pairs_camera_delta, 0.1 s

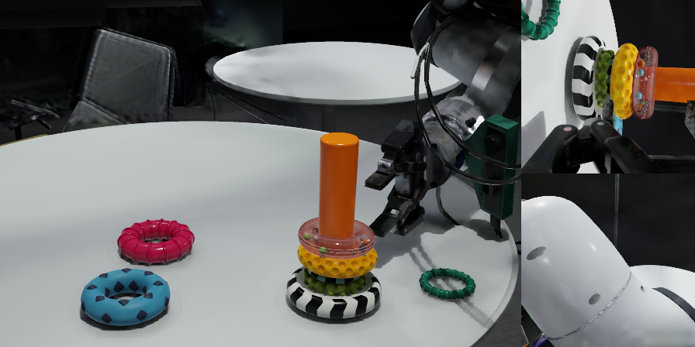R 135 39 929, -60 46 -66, -12 -86 -49, 57. Camera 456, 0 -93 -36

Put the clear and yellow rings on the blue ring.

position x=-16 y=+19 z=-15 rotation rx=+0.8 ry=+0.6 rz=-0.2 grip=-1
